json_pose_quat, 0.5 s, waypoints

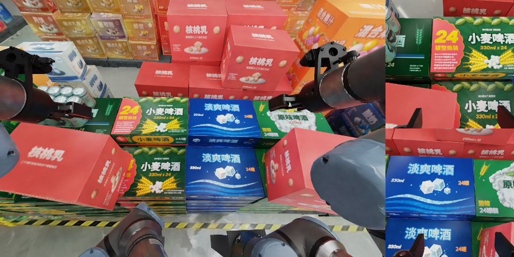R 391 -311 1327, 49 -2 -87, -2 -100 2, 84. L 374 309 1321, 46 -2 -89, -1 -100 1, 88. Camera 90 -10 1671, 56 -4 -83, -4 -100 2
{"right": {"position": [0.391, -0.311, 1.327], "rotation": [0.010, 0.968, -0.006, 0.252], "gripper": 0.084}, "left": {"position": [0.374, 0.309, 1.321], "rotation": [0.007, 0.971, -0.004, 0.238], "gripper": 0.088}}

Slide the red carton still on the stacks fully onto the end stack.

{"right": {"position": [0.519, -0.282, 1.293], "rotation": [0.099, 0.945, -0.063, 0.304], "gripper": 0.053}}
